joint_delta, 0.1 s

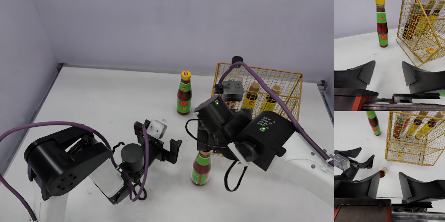R joints 50 82 80 -53 34 36, 274 -96 224, 74 1 -68, 4 -100 3, 59. L joints -40 114 30 82 -13 -2, 374 48 73, 90 -44 -3, -44 -90 3, 83. Camera -107 -1 777, 64 7 -77, 10 -100 0

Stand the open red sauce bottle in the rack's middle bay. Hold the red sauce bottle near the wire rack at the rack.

R575476454541607556501 L545556592461570521501
